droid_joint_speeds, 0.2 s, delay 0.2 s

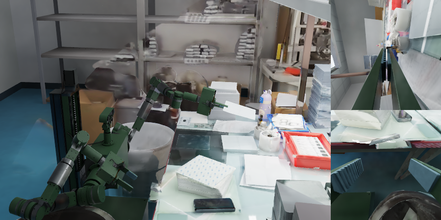R joints 104 27 -23 -124 121 97 59, 303 -430 38, 80 0 -60, -1 -100 -1, 86. L joints -63 63 33 -103 -64 48 0, 719 215 175, 97 -15 -20, -21 -3 -98, 3. Torso joints 155. Base. Camera 612 -1778 873, -11 93 -34, 99 12 0

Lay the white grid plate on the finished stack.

[0.00, 0.00, 0.00, 0.00, 0.00, 0.00, 0.00, 0.00, -0.09, 0.81, 0.26, 0.24, -0.36, 0.04, -0.39, 1.00, 0.000, 0.000, 0.000, 0.00]
